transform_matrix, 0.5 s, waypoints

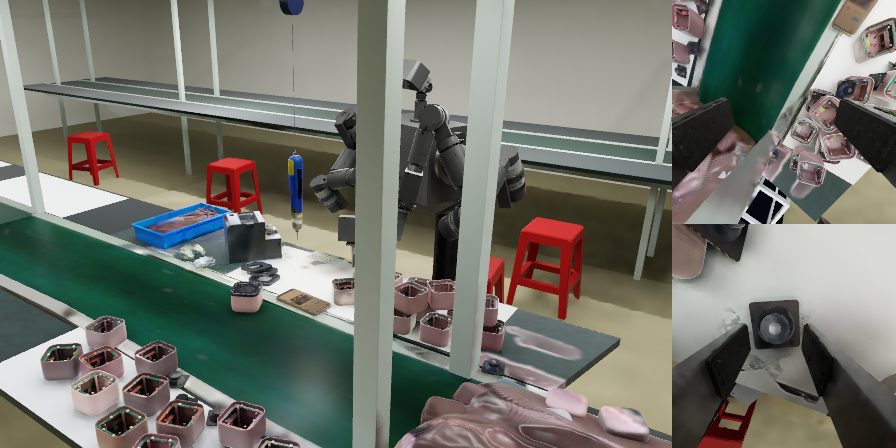R 251 17 46, 13 13 -98, 71 -70 0, 43. L 418 396 316, 29 -1 -96, -66 -72 -19, 86. Camera 1340 1479 853, -53 -78 -34, -83 56 0
right matrix: 0.693 0.709 0.128 0.251 0.697 -0.705 0.134 0.017 0.185 -0.004 -0.983 0.046; gripper: 0.043
left matrix: 0.687 -0.665 0.293 0.418 -0.692 -0.721 -0.013 0.396 0.220 -0.194 -0.956 0.316; gripper: 0.086

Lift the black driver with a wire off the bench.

right matrix: 0.691 0.711 0.127 0.251 0.699 -0.703 0.133 0.018 0.184 -0.003 -0.983 0.035
left matrix: 0.686 -0.666 0.293 0.418 -0.693 -0.721 -0.013 0.396 0.220 -0.194 -0.956 0.316
